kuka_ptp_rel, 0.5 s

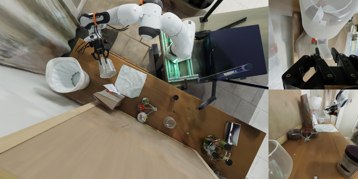R joints -17 37 -4 -95 65 77 -138, 585 51 167, -13 98 -15, -99 -13 0, 36. Camera 393 327 1368, 0 -4 -100, -99 14 0

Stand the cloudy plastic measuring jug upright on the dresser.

PTP_REL {A1 -0.04, A2 -0.08, A3 -0.04, A4 -0.15, A5 -0.05, A6 -0.04, A7 -0.07}
GRIP(34.7)
